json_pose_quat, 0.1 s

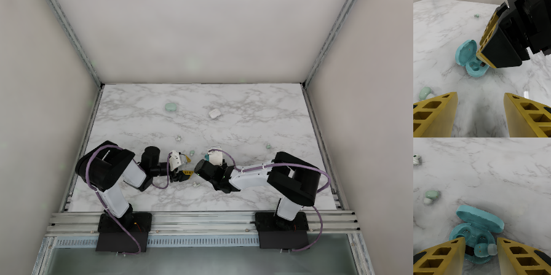R 244 -42 42, 73 10 -67, 14 -99 1, 36. L 221 56 50, 24 -91 -35, -97 -26 1, 51. Camera -167 -6 951, 51 -1 -86, -1 -100 1
{"right": {"position": [0.244, -0.042, 0.042], "rotation": [0.027, -0.912, -0.067, -0.403], "gripper": 0.036}, "left": {"position": [0.221, 0.056, 0.050], "rotation": [0.352, 0.654, -0.498, 0.448], "gripper": 0.051}}

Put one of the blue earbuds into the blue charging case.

{"right": {"position": [0.241, -0.046, 0.032], "rotation": [0.027, -0.917, -0.075, -0.392], "gripper": 0.034}, "left": {"gripper": 0.052}}
